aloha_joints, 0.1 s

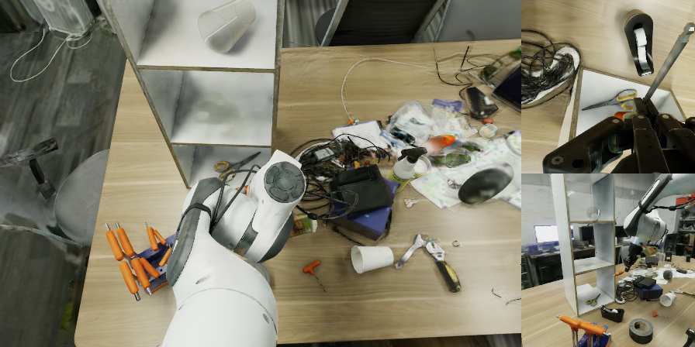R joints -11 3 4 -134 24 153 -42, 575 -55 333, 31 14 -94, -28 96 5, 5. Camera 225 -68 1155, 46 1 -89, 1 -100 0
[-0.195, 0.044, 0.069, -2.346, 0.414, 2.664, -0.740, 0.06]

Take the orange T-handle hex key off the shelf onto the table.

[-0.295, 0.185, 0.041, -2.256, 0.612, 2.578, -1.233, 0.00]
